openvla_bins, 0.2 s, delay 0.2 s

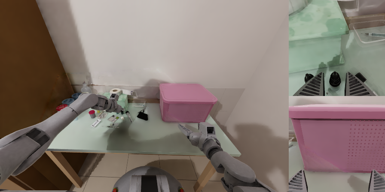R 284 187 629, 1 -18 98, 100 0 -1, 118. L -202 124 876, 16 27 95, 97 11 -19, 40. Base. Camera 597, 0 -86 -50

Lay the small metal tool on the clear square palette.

128 128 128 128 128 128 251 125 117 101 129 128 126 85 128 128 128
